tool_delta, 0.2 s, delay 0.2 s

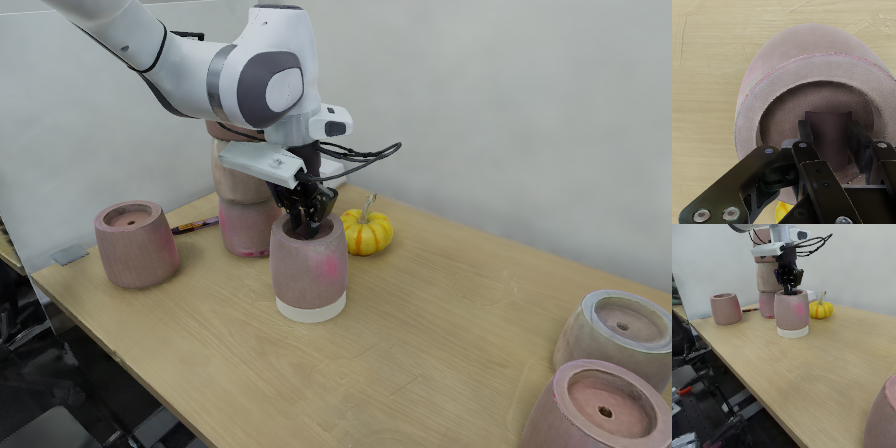R -54 398 635, 5 100 6, -81 1 59, 31. Camera 556, 0 52 85, 100 0 0

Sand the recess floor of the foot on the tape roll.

R504482507499500500469
